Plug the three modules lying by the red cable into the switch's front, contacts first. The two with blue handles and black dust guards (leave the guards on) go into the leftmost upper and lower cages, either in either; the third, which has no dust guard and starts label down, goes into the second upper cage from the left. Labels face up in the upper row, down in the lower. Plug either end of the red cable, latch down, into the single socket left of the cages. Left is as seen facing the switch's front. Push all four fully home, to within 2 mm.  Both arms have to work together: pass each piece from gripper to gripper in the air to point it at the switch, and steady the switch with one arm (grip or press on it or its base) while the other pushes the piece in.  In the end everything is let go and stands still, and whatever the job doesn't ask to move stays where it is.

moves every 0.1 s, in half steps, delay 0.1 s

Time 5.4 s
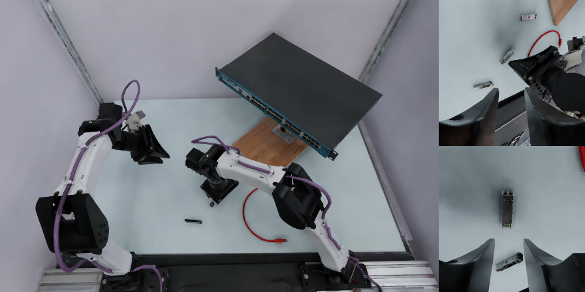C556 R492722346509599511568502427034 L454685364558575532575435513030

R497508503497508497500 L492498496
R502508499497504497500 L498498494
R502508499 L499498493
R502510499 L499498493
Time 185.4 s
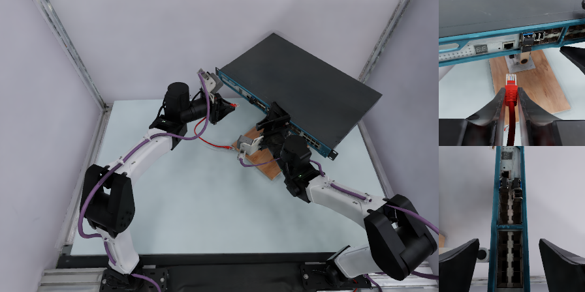C556 R538662391463496593504400497071 L510662398586512550550500413013

R494500502500492500464 L519478504509502492490
R489498499500492500464 L522478508509502492490
R489498499500494500474 L523480509511502491490
R490500498500494500493 L519482507509502492490
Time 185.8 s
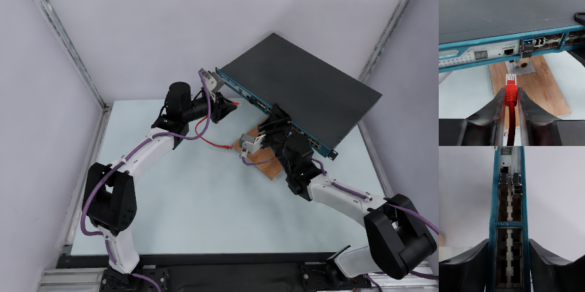C556 R539662391462496593504400497042 L512662399586510549549500413013

R490500498500494500493 L514482504508502494490
R492500499500494500493 L511480501508500494490
R492498499 L510478499508500494490
R492500499 L509480498509500495490
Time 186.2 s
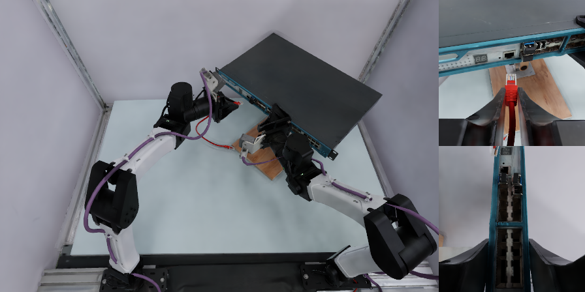C556 R539662392462496593504400497042 L513662400587509549549499413013

R490500498500494500490 L509482498507502496490
R490500498 L506486498506502498490
R490500498500494500490 L504490499
R490498498 L502494499
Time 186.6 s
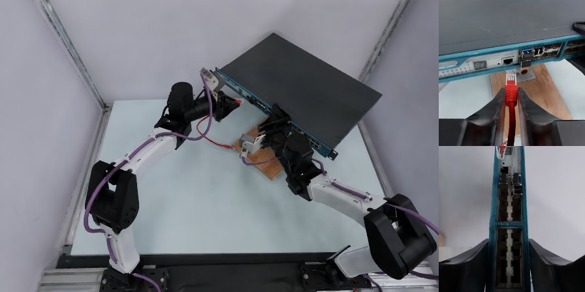C556 R539662392462496593504400497042 L514660400587506549549501413013

R490500498 L502496499
R492498499
R492498499
R492500499
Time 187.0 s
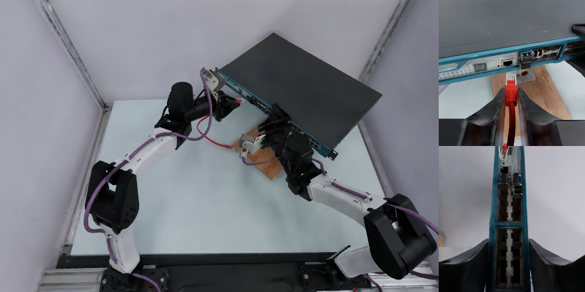C556 R539662392462496593504400497042 L514660400587506549549502413013

R490500498
R490498498 L501498502
R492498499 L504498502
R492500499 L505500503497500503490
R492500499 L508506504495500504490
R490500498 L505514503494500505490
R490498498 L501522502492500506490
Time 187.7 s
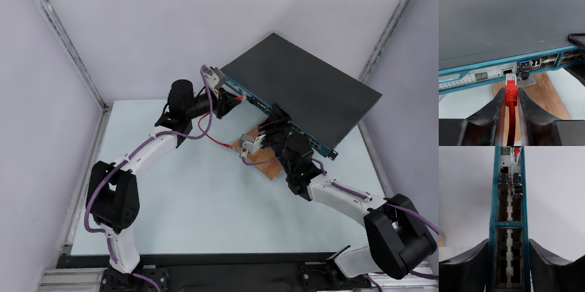C556 R539662392462496593504400497042 L515656400587504549549503413013

R492500499 L498528501492500506490
R492500499 L498526501492500506490
R492500499 L498524501494500505490
R490498498 L498520501494500505490
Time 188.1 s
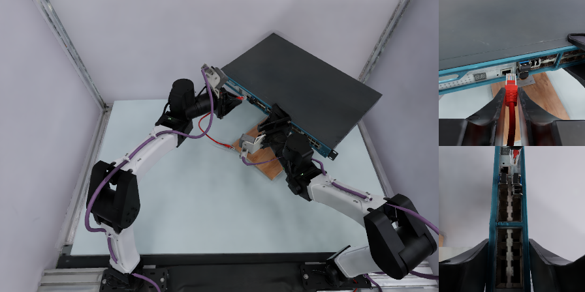C556 R539662392462496593503400497042 L515658400587506548548501413013

R492498499 L498514501
R492500499 L497506500
R492500499
R490498498
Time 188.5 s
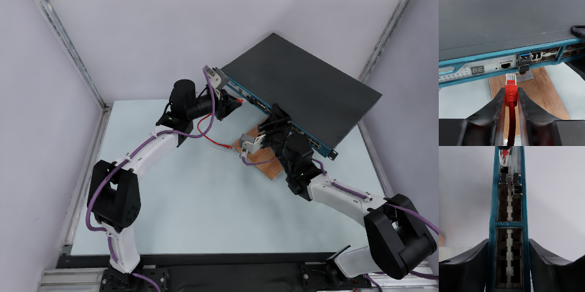C556 R539662392462496593503400497042 L515660400587509548548500412013

R490500498
R492500499 L498496501
R492500499 L498496501
R492498499 L498496501
R492498499 L498496501
R492500499
R492498499 L498496501
R490500498
R490500498
R492500499 L500496503
R492500499 L503496503
R492500499 L504498505501500502490
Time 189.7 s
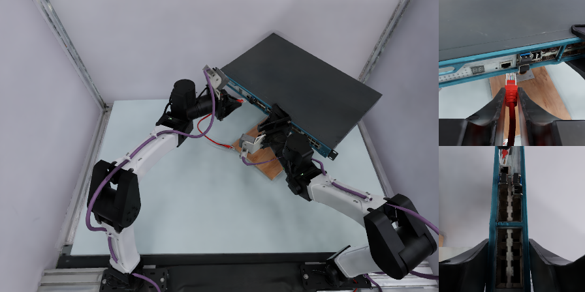C556 R539662392462496593503400497042 L515660400587508548548501412013

R492500499 L503502503
R492498499 L501508504
R492500499 L500514503
R490500498 L501516502
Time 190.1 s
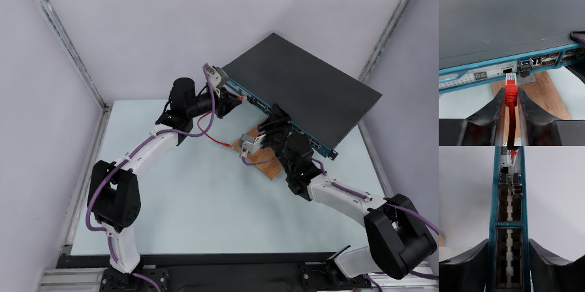C556 R539662392462496593503400497042 L515658401587507548548502412013

R492500499 L501514502
R492500499 L500510500
R492498499 L500504500
R492500499
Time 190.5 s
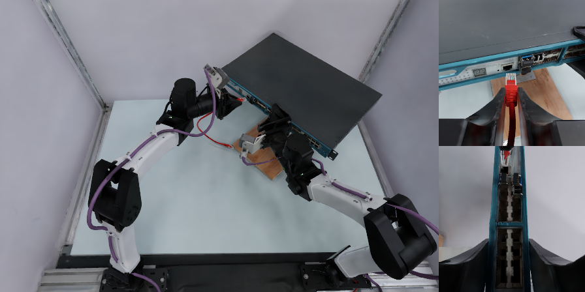C556 R539662392462496593503400497042 L515660401587509548548502412013

R492500499
R492500499
R490500498
R490500498
R492498499
R492500499 L504498502
R492500499 L507500505498500501490
R492498499 L512500508
R492500499 L515504508
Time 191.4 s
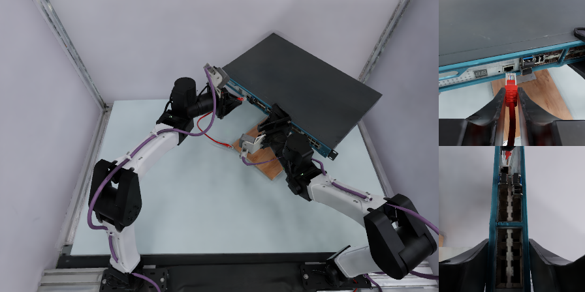C556 R539662392462496593503400497042 L516659402587509549549502413013

R492500499 L516506507495500504490
R490500498 L517508504495500504490
R492500499 L515508503
R492500499 L515508503
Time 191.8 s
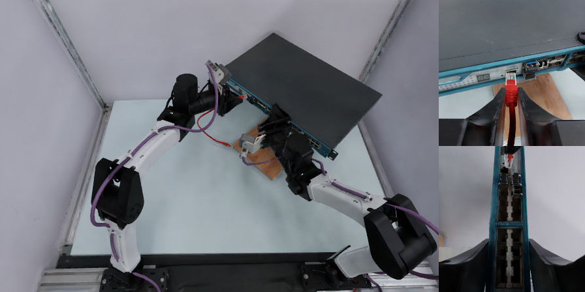C556 R539662392462496593503400497042 L516658403587511549549500413013

R492500499 L514502507506500500490
R492498499 L513494510507498499490
R490500498 L510488518512494498490
R490498498 L507484523513488497490
